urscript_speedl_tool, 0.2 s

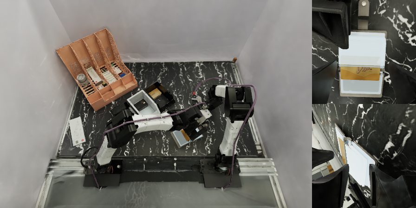R 208 934 430, -75 60 -26, 54 79 28, 36. L 183 893 373, 57 78 27, 46 -3 -89, 89. Camera 962, -2 86 51, 100 2 0

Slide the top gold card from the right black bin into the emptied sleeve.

speedl(in_tool([0.000, 0.000, 0.000, 0.00, 0.00, 0.00]), a=5) # right
rq_move(149) # right
speedl(in_tool([-0.002, -0.001, 0.000, -0.01, -0.01, 0.00]), a=5) # left
rq_move(27) # left
